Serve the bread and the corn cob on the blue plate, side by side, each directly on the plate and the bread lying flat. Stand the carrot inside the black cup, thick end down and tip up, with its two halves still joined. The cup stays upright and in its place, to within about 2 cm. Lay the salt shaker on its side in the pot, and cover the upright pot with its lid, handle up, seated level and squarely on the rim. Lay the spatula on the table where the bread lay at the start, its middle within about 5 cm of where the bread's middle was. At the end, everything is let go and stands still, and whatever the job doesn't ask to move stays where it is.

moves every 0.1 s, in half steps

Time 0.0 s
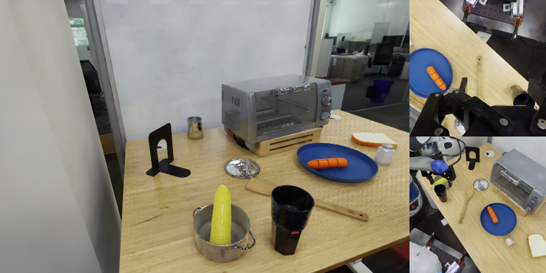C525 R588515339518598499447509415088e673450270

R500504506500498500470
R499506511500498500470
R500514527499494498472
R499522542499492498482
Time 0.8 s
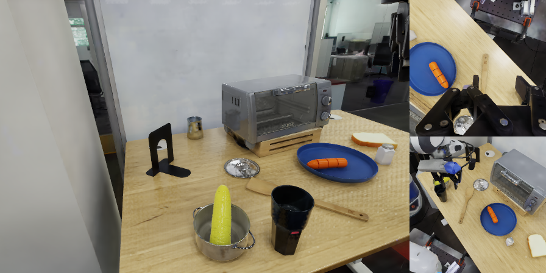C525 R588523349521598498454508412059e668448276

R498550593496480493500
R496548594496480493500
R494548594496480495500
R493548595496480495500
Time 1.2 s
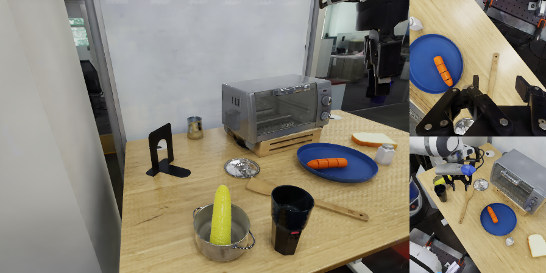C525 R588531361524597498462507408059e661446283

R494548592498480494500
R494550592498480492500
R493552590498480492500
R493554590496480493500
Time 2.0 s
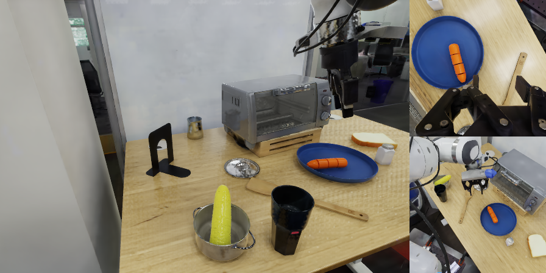C525 R587549381530596499478505403059e646446299

R495566582498480492500
R494568580498480492500
R495570575496480493500
R494574573496480495500
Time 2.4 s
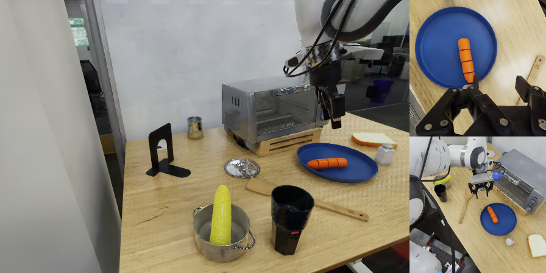C525 R587562390533594499488504401059e637448308

R495576571496480495500
R496578566498480494500
R496580560498480494500
R496576552498482494500
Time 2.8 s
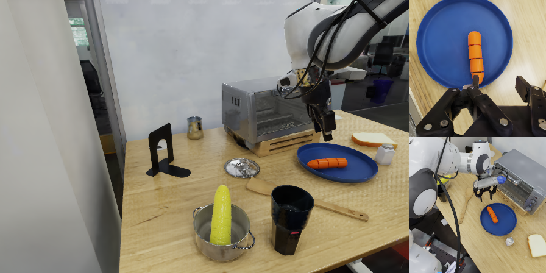C525 R587573396536593501496502400059e631452315

R497558543498486494500
R497548537499486496500
R496538535499488498500
R498532532499488498500
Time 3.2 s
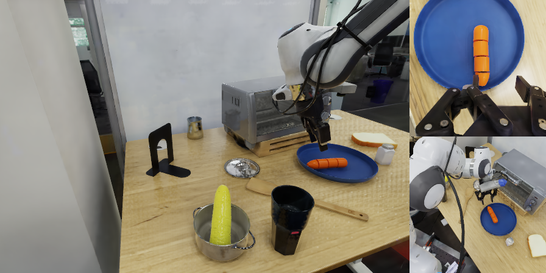C525 R587582399538593501501501400059e626455320

R499526530499490498500
R498518526500492500500
R500514525502494499500
R499514523502494499500
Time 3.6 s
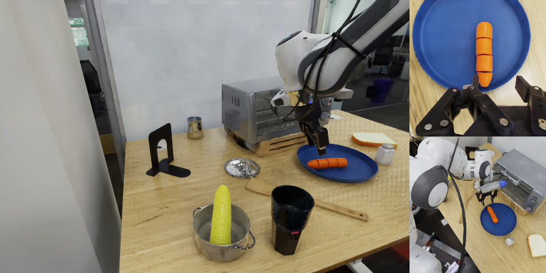C525 R587586400539592501504500400059e624457323

R499514523502492499500
R499514523502494499500
R498512521500494500500
R498510521
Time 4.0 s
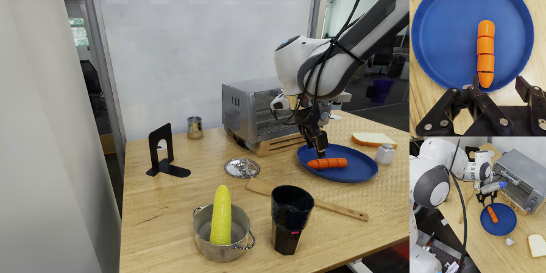C525 R587589401539592502506499400059e623458324

R498506521
R498502521
R498500521
R500498519
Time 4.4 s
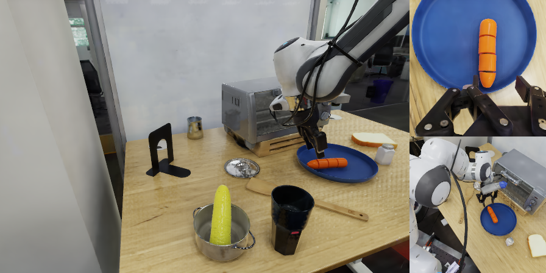C525 R587590402539592502507499400059e622459325

R501498516
R501500510
R499500504
hold
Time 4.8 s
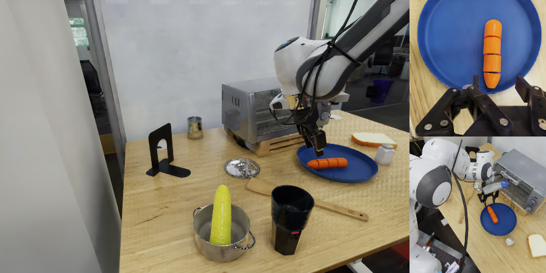C525 R587589404539592503508500400059e622459325

hold
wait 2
R502508499500500500488
R506514500500500500488
R511532501500502500490
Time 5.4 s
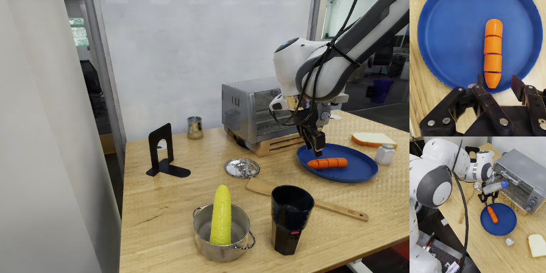C525 R587590404539592503508500400047e622459325

R515542501
R515538501
R515536500
R510532497
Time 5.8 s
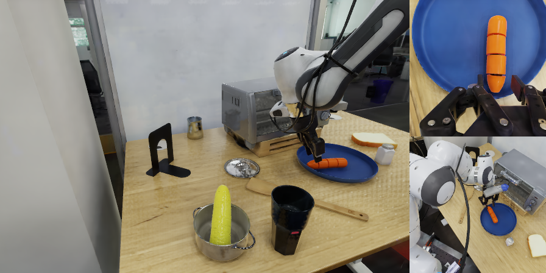C525 R588596405539592502508499400046e620462328

R507522496
R507520496
R507518496
R507512496
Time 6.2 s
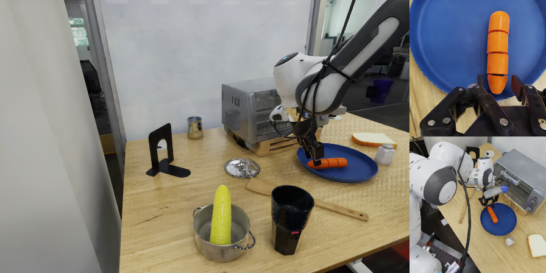C525 R588599404539592502509499400046e619463329

R507514496
R507516496
R507514496
R508514498504506499500
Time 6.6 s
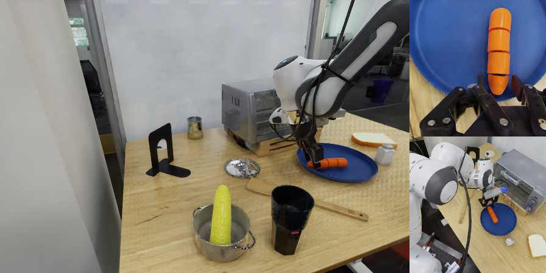C525 R588601404539592502509499400046e619464330

R508514498504506499500
R508510498504506499500
R505506496502506499500
R505504496503506501500
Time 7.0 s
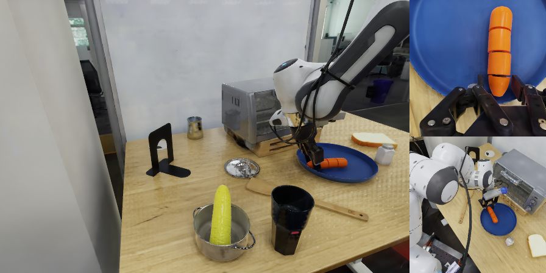C525 R588603404539592502509499400046e618464331

R503500497503506501500
R505500496503506501500
R505500496502506499500
R505500496
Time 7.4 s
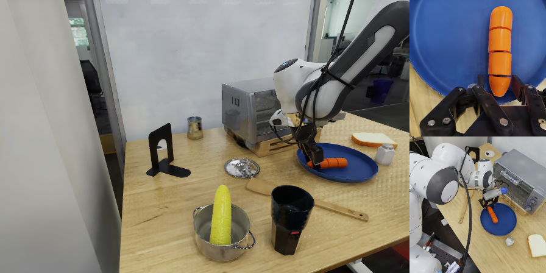C525 R588603405539592502508499400046e618464331

R504500494
R503500495
R503500495
hold
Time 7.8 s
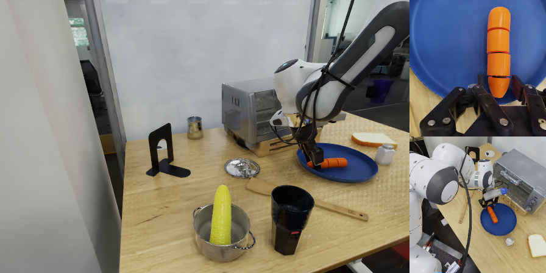C525 R589603404539592502506500400046e618464331

hold
hold
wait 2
R500498500500500500460
R500498500500500500460
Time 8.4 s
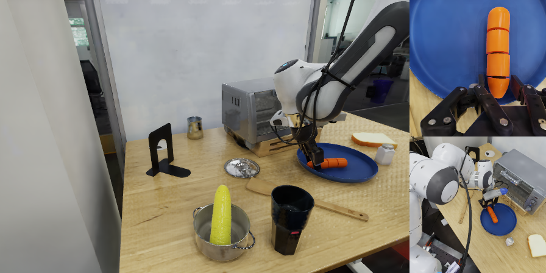C525 R589603404539592502506499400039e618464331

R500498500500500500460
R500498500500500500466
R500498500500500500470
R500498500500500500470
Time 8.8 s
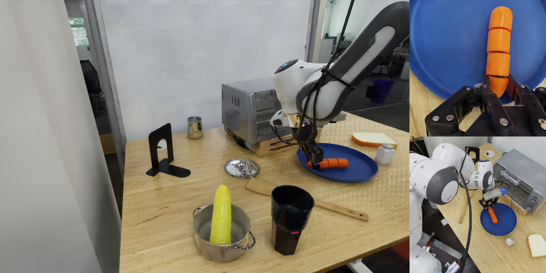C525 R589603404539592502506499400031e618464331

R500498500500500500470
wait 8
R501492497
R501486497
R501470497501498502490
R501454496499498503490
R499418490490490509490
